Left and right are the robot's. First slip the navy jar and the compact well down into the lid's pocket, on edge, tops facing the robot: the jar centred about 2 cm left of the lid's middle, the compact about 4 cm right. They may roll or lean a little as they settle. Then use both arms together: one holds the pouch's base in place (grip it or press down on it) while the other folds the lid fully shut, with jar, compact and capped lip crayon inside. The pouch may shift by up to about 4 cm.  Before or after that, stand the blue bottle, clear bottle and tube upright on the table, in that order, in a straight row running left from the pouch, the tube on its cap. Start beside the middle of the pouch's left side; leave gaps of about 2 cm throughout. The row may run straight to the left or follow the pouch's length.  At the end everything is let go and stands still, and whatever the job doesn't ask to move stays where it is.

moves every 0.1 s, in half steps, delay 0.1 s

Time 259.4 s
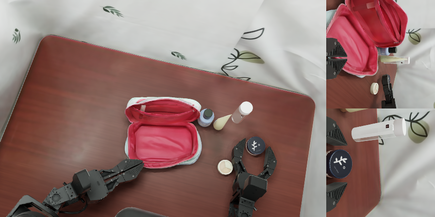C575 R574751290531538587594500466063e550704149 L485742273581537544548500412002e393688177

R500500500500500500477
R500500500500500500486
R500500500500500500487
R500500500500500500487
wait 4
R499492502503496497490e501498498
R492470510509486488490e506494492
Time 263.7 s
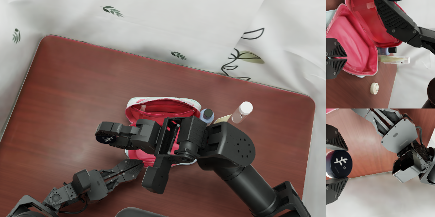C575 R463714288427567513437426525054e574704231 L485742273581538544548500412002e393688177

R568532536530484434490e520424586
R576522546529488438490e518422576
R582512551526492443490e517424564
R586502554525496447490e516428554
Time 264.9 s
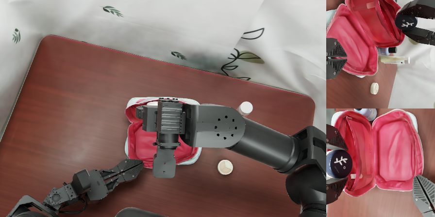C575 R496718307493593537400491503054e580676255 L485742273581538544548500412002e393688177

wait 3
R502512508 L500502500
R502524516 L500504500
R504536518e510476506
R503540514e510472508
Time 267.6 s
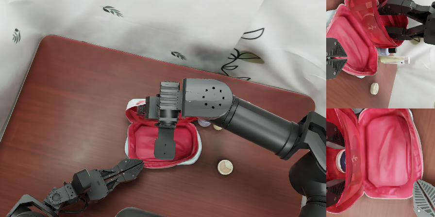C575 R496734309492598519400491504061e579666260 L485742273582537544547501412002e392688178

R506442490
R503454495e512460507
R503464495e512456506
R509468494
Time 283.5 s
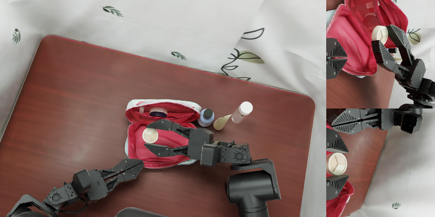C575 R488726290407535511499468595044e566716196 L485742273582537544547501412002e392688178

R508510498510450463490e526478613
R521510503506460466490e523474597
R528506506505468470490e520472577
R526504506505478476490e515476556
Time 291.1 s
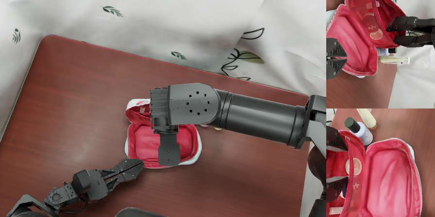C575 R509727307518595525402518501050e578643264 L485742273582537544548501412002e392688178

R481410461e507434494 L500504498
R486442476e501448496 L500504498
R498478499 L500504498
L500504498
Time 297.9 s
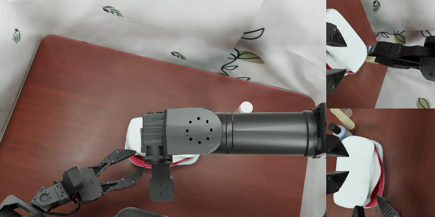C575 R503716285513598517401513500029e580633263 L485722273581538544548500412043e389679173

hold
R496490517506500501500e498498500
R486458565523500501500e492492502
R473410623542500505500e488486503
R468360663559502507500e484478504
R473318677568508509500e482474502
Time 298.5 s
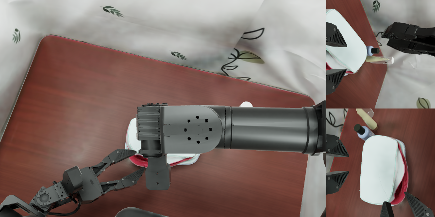C575 R501704302512592537401512502029e578631263 L485722273581538544548500412043e389678173

R482288670570512510500e480472503
R497278646566516509500e480474503
R510292613558518509500e482478502
R516330578545516508500e486482501
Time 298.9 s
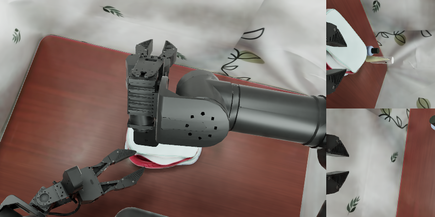C575 R499663334514565575401504515029e575627264 L485722273581538544548500412043e389678173

R514394544526510506500e494488499
R506456517511504504500e498494499
R501488506
R500498502
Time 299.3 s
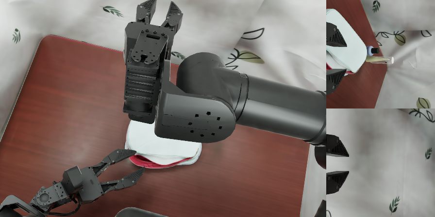C575 R501645342517552584402498521029e573624264 L485722273581538544548500412043e389679174

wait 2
L502502501e500506502
L507508504500502498500e504518507
L513514513499506496500e508538517
L521520522501508496500e515556527
L530520530501510496500e519568539
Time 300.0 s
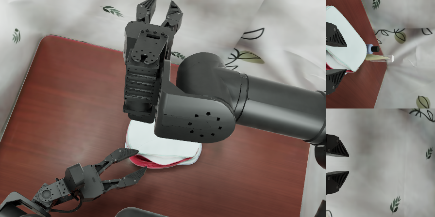C575 R501644342517552584402497521029e573624264 L488724274584536541545499410043e391685177

L537522537501512494500e524578550
L545520545500514492500e529584565
L552518549501518494500e533586579
L560510554503520493500e538586592
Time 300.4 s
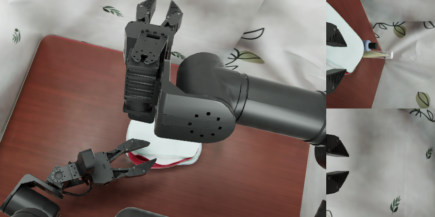C575 R501644342517552584402497521029e573624264 L496728281589533531534496406043e396700189

L564500557503522493500e542580603
L569494558501526494500e545570615
L569484560503526495500e547560625
L568476562504526499500e548546628
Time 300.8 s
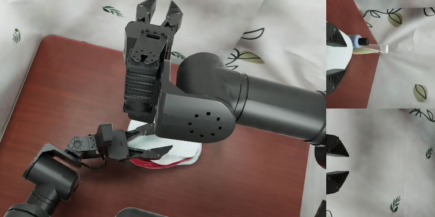C575 R501645342517552584402497521029e573624264 L509728291595529515517496401043e405714210

L565470559504526501500e548532628
L560462556506526501500e548518627
L553460551505524503500e544504621
L546456547505522505500e540494612
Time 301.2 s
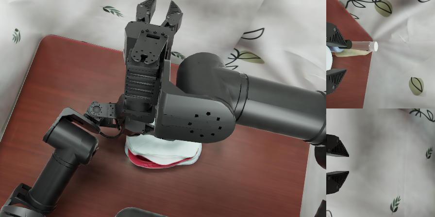C575 R501645342517552584402497521029e573624264 L521722301595530497498497400043e414718234

L539456542505520505500e536486601
L531460536503516505500e530482585
L523466530503512505500e524482568
L516474523503510503500e518484549
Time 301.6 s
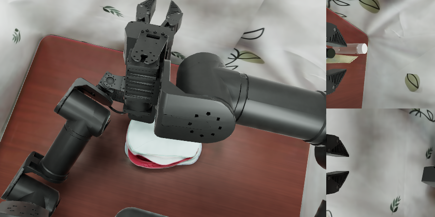C575 R501645342517552584402497521029e573624264 L527714308593533486486500401043e420716250

L509486514502506501500e511490530
L504494509e505496513
hold
hold
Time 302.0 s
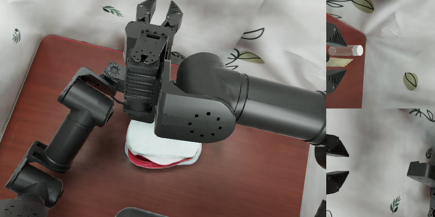C575 R501645342517552584402497521029e573624264 L528712309593534484483500401043e422715255

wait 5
L510524498
L519548495
L524564490
L524564490
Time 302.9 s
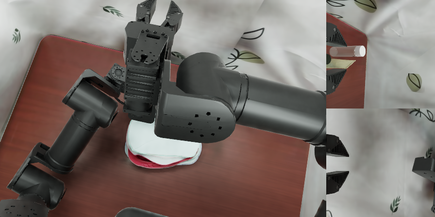C575 R501645342517552584402497521029e573624264 L532719309593534484483501401043e423716254

L525562492
L525562492e500500500
L519552494e495498503
L511542495
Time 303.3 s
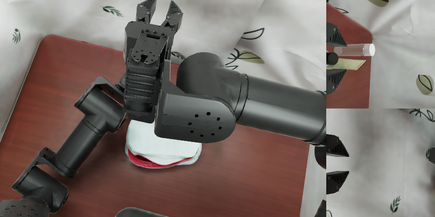C575 R501645342517552584402497521029e573624264 L536730308593534484483501401043e425717253

L510524498
L508516498
L504508501500498500469
L500502502500498500469e493496506
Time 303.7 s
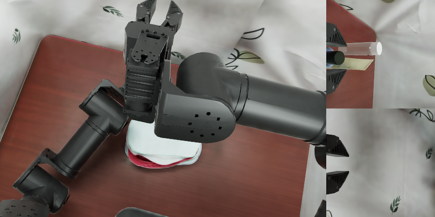C575 R501645342517552584402497521029e573624264 L538734308593534484483501401038e425716253

L500500500500500500475e491496506
L498502499500500502488
L500500500500500500488
L500500500500500500488
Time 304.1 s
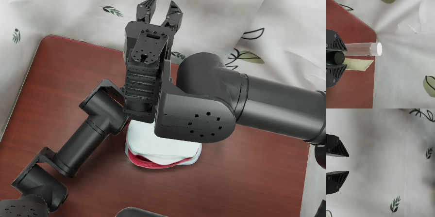C575 R501645342517552584402497521029e573624264 L538734308593534485483501401025e424716253

L500492500
L500482500
L496462501
L495448503
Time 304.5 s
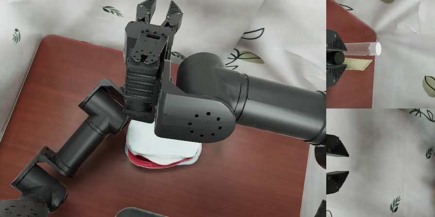C575 R501645342517552584402497521029e573624264 L538731307593535484483499401025e423716254

L489434505
L482428504e478486521
L469424507e470484521
L460426511
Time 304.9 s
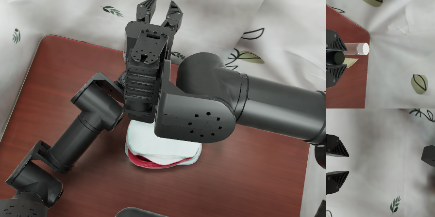C575 R501645342517552584402497521029e573624264 L534719308593534484483499401025e420714256

L473454508
L491480504
hold
hold
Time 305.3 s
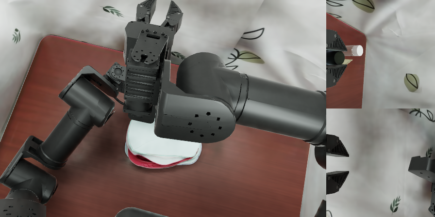C575 R501645342517552584402497521029e573624264 L530713309593534485484500401025e418713258

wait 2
Le499502496
L500500498501496496490e498508482
L499502496502488489490e497518460
L494506493503482485490e493526436
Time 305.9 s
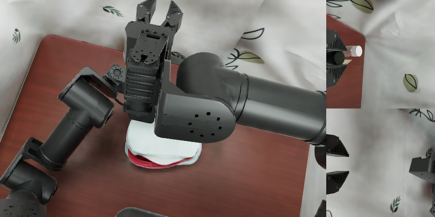C575 R501645342517552584402497521029e573624264 L530713309594532487486501401025e417714255

L486506493504478483490e493528417
L472504496504472483490e492526401
L457504500504464483490e488522386
L441504503504460483490e485512372
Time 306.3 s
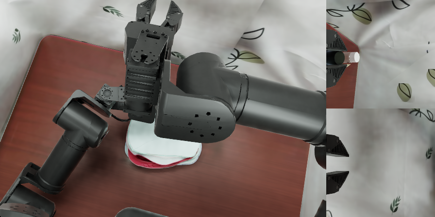C575 R501645342517552584402497521029e573624264 L525713309598519509508507401025e416718235

L423506503505456485490e485500364
L404506504506452490490e484488358
L391506499507452494490e482474358
L384502494508452498490e483460364
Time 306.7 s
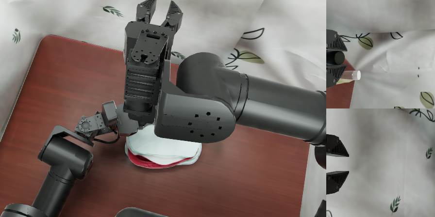C575 R501645342517552584402497521029e573624264 L507713311590509542541510409025e413717209

L378502489507454503490e485448372
L383496482505458505490e486442384
L391494480506464509490e489438400
L404490477507470511490e491440416
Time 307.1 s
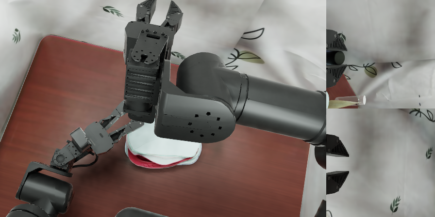C575 R501645342517552584402497521029e573624264 L487712309576508565564515424025e410708188

L421490479506476509490e493446434
L445490482504482507490e495458452
L467494489503490505490e498474472
L488496494e500490490
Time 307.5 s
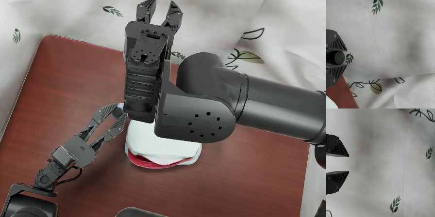C575 R501645342517552584402497521029e573624264 L472709305564510577574522436025e409699176

hold
hold
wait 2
L494512493494496499490e496488491
L482538477481488496490e484462473
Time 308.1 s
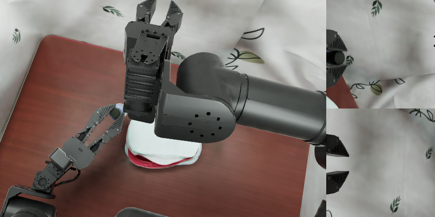C575 R501645342517552584402497521029e573624264 L471710305562510578575522437025e408695173

L471568453466478494490e471430455
L462588435455474494490e466410450
L465588428456476496490e470412458
L477560444471486499490e480438474
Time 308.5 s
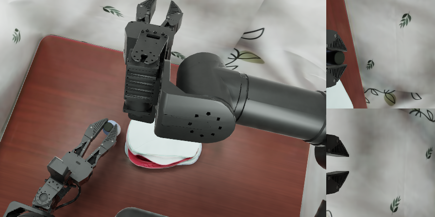C575 R501645342517552584402497521029e573624264 L463725295548530583586503449025e404684167

L493526471488496501490e491472490
L501504494
hold
hold
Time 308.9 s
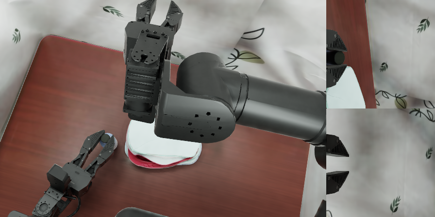C575 R501645342517552584402497521029e573624264 L462729292546534582587500451025e401679165

hold
L502508500
L500516500
L500524500e461504525
L502524500e450502534
L503520497
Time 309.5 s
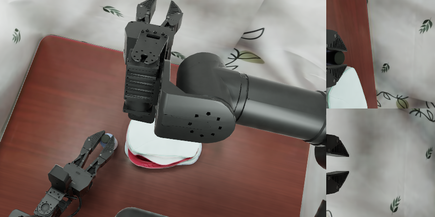C575 R501645342517552584402497521029e573624264 L462733292546534582587501451025e398679167

L502514500
L500506502500500498514e484502512
L500502502500500500510e484498512
L502502500500500500508
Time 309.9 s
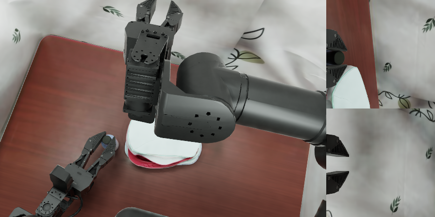C575 R501645342517552584402497521029e573624264 L462734292546534582587500451032e394680170

hold
hold
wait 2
L491492490
L486484476
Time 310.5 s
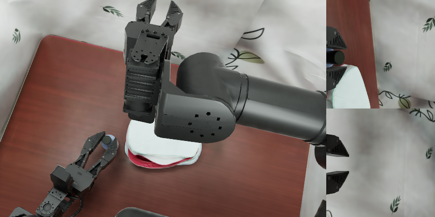C575 R501645342517552584402497521029e573624264 L462734291546534582587500451034e393679170

L489470478
L493460485e473452500
L495440489e467442501
L496428484
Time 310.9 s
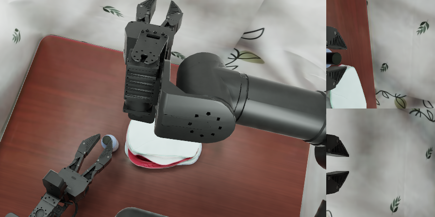C575 R501645342517552584402497521029e573624264 L460725288546534582587500451034e391669168

L494422485
L493422485
L496454491e489446498
L499486496e487476507
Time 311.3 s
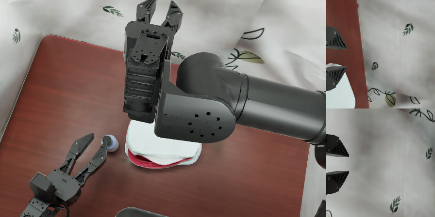C575 R501645342517552584402497521029e573624264 L458712286546533582587500451034e389658166

hold
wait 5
L502502501e500502500
L507508504500500498500e500518502
L517514510499500496500e503538505
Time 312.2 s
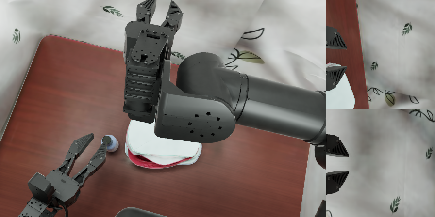C575 R501645342517552584402497521029e573624264 L459712286546534582587499451034e388658167

L527522518496500493500e506560509
L540526524498500490500e509578514
L556528528497504488500e514594524
L571530531497506486500e518604533
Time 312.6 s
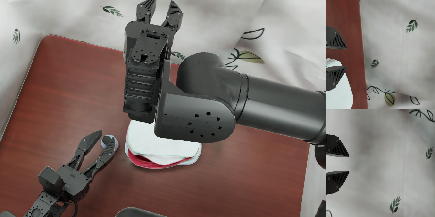C575 R501645342517552584402497521029e573624264 L465717289548534581587494451034e389669169

L586524534499510486500e523610546
L602522534499514486500e526612558
L616514533499518488500e529612573
L626508528500520492500e534606585
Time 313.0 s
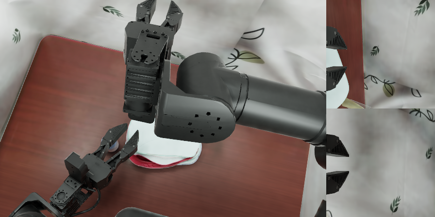C575 R501645342517552584402497521029e573624264 L485724296559531575581484443034e394692181

L631500525501524494500e536598594
L634496518503526497500e538586602
L628490513506528501500e539574608
L621492507507528504500e539560608
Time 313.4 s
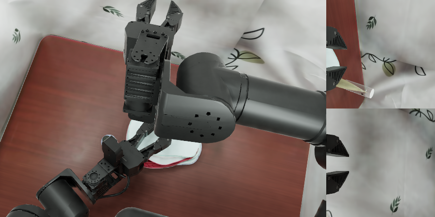C575 R501645342517552584402497521029e573624264 L511724299571529564570484430034e401709200

L610490503508528508500e537548608
L597492500510526510500e534536603
L582492501511522512500e532524593
L567498499509518512500e527516582
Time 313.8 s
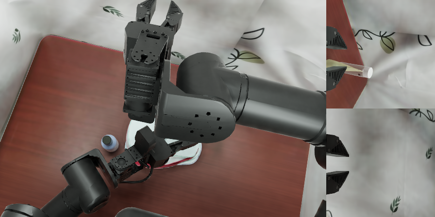C575 R501645342517552584402497521029e573624264 L530724299579532552557493418034e408717218

L551496500509514510500e522508569
L535500500508512508500e516504550
L521500501505506505500e511502530
L508500500e505500513
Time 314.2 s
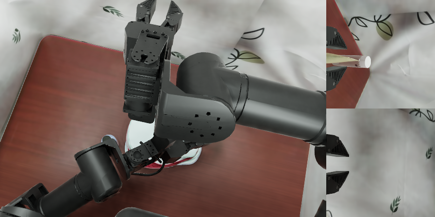C575 R501645342517552584402497521029e573624264 L538723300581534548551500414034e411719229

hold
hold
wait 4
L514516509
L528534516
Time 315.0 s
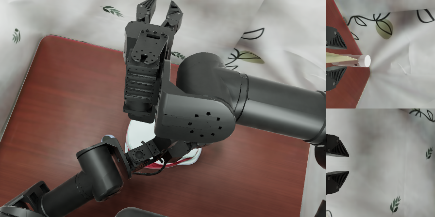C575 R501645342517552584402497521029e573624264 L539724300581534548551500414034e413719230

L535544519
L535544517
L528534514
L521526512
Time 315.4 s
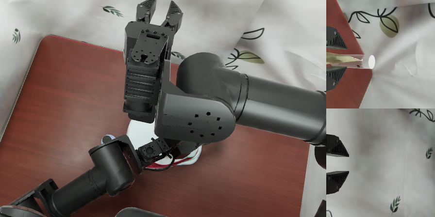C575 R501645342517552584402497521029e573624264 L545732303581534548551500414034e417720232

L514516509
L512512506
L506506501500502500474
L502502500500502500474e498498509
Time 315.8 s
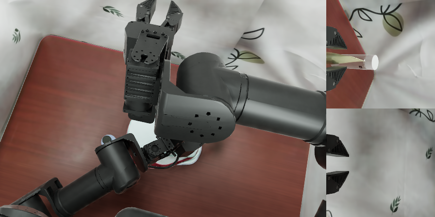C575 R501645342517552584402497521029e573624264 L547735305581534548551500414031e419720233

L500500500500500500480
L500500502500500500486
L502500500500500500486
L500500500500500500486
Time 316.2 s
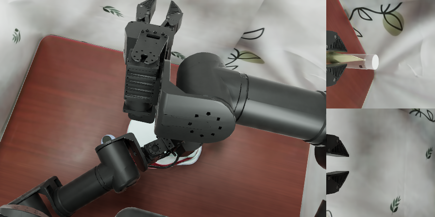C575 R501645342517552584402497521029e573624264 L547735305581534547550500414022e419720234

L500490500
L500482500
L500462502
L501446504
L503458503
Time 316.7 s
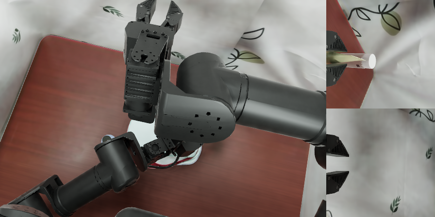C575 R501645342517552584402497521029e573624264 L547730304581535547550500414022e419720235

L501480504
hold
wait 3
L498494500500498498490e499500494
L490486502498494490490e498502476
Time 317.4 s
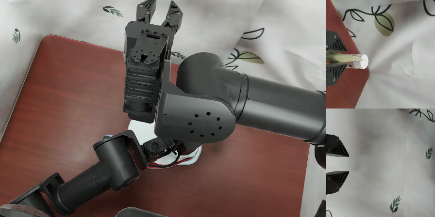C575 R501645342517552584402497521029e573624264 L547727305581534548551500414022e420720234

L477474505494486481490e496504448
L455470510490478476490e495504423
L432466518487470472490e492500403
L405470526487464472490e489492390
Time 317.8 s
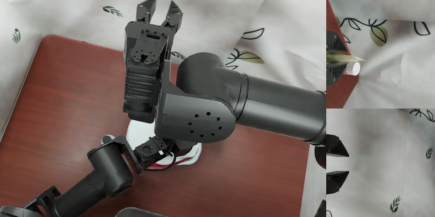C575 R501645342517552584402497521029e573624264 L541721307579525556559489420022e419721224

L378474530487458472490e488480378
L351486532488454476490e487468374
L334496526492450481490e485456374
L324502518493450489490e487446382
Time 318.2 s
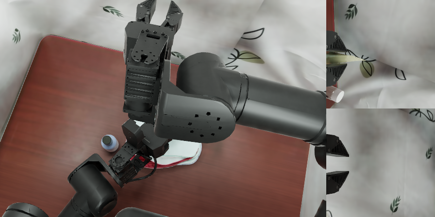C575 R501645342517552584402497521029e573624264 L515715314563515576577471443022e417716201

L327504505494454493490e489440392
L337502497495460497490e491440406
L362504489496466501490e493444424
L393500488499474504490e493454444
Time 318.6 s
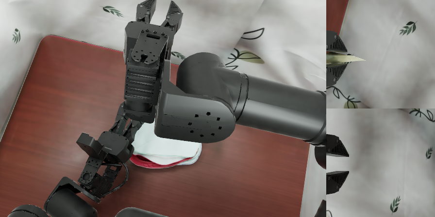C575 R501645342517552584402497521029e573624264 L479714315535515592590466472022e415705181

L436500490499486502490e496470466
L474500494e499486486
L493500497
hold
